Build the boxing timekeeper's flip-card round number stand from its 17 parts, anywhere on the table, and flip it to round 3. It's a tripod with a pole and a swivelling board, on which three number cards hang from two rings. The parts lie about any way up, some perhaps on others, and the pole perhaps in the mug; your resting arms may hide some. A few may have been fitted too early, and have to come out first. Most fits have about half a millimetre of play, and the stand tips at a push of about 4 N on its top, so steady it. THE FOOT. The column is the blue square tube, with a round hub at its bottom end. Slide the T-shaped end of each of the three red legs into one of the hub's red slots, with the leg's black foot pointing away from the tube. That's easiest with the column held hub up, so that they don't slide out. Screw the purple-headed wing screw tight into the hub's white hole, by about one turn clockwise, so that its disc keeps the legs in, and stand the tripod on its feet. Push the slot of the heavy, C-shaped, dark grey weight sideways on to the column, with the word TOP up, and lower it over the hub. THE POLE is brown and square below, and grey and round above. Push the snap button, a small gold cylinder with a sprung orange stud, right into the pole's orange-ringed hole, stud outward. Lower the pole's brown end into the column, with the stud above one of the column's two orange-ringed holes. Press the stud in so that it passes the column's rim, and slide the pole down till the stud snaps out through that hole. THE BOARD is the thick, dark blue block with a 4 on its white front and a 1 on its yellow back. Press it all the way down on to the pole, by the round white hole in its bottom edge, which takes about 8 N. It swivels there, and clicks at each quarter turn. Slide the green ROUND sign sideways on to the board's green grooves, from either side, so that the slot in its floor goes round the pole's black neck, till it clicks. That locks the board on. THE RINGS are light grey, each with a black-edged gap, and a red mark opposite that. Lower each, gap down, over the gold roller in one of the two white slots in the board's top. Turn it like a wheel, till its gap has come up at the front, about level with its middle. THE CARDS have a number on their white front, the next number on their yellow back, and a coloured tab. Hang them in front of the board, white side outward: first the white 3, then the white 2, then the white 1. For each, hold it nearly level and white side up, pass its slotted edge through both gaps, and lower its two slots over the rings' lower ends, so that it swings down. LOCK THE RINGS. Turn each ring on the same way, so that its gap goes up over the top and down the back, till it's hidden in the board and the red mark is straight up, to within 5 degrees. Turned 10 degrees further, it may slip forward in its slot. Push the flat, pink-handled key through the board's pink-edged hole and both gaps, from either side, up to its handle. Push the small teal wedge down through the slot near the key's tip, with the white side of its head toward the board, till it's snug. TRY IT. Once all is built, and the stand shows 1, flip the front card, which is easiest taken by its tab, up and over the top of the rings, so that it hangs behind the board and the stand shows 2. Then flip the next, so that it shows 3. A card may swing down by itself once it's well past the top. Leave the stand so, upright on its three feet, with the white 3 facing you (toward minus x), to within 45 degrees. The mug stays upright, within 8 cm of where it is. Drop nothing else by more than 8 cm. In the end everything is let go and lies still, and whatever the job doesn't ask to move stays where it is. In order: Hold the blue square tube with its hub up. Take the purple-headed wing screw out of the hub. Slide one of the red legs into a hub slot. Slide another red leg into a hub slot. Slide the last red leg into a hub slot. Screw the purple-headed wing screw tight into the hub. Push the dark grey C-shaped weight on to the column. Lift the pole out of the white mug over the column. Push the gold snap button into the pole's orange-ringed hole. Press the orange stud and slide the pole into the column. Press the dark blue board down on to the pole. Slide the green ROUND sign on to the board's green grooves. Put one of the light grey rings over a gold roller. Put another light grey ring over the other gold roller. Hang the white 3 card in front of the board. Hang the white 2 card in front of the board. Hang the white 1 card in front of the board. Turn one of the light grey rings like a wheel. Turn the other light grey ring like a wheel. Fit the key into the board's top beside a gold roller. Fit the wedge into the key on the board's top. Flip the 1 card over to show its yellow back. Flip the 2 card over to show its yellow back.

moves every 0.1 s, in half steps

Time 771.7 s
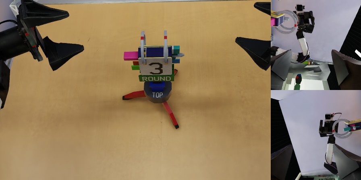C564 R541626345426496567475594478083 L455624344592500540489404527083

R505516516496506498500 L448526554492442499500
R505516514 L462530559492452499500
R505514514 L470528562492458499500
R503512510 L472528560492460499500
R501512508 L472528558492462499500
